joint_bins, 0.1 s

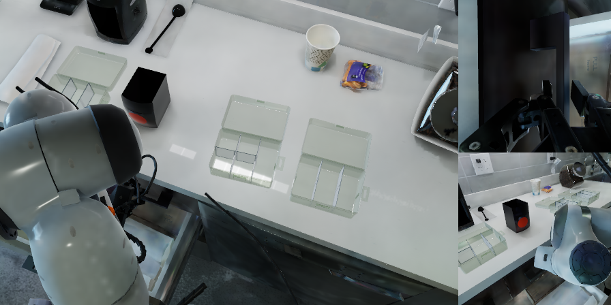R joints 18 26 14 -145 -91 135 49, 387 128 -120, 43 -48 -77, -78 23 -58, 24. Camera -1 -151 962, 45 4 -89, 9 -100 0

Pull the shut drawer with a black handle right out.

128 128 128 127 128 128 129 73
